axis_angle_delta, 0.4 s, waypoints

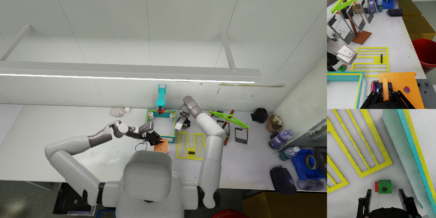R 555 -194 47, 0 1 -100, 48 87 0, 59. L 338 -31 218, -1 -87 -50, -100 1 0, 10. Camera -126 -46 1235, 57 1 -82, 3 -100 1

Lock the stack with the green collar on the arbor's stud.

right position: 0.1 -0.1 -3.3; gripper: 6.0
left position: -0.1 0.1 -0.6; rotation: 0.01 -0.05 1.00 0.4; gripper: 0.0
